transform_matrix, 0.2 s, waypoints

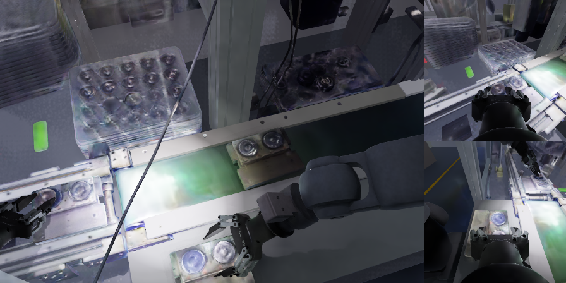R 294 28 31, 0 69 -72, 100 0 1, 77. L 508 343 55, 68 -39 -62, -49 -87 1, 43. Camera 120 76 778, 50 -15 -85, -28 -96 0
right matrix: -0.007 1.000 0.005 0.294 0.723 0.001 0.691 0.028 0.691 0.008 -0.723 0.031; gripper: 0.077
left matrix: 0.542 -0.490 0.683 0.508 -0.298 -0.872 -0.389 0.343 0.785 0.007 -0.619 0.055; gripper: 0.043

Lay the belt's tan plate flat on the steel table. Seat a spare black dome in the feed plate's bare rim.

right matrix: -0.007 1.000 -0.002 0.293 0.733 0.006 0.680 0.026 0.680 0.003 -0.733 0.051; gripper: 0.078
left matrix: 0.542 -0.490 0.683 0.508 -0.298 -0.871 -0.390 0.343 0.786 0.007 -0.618 0.055; gripper: 0.036
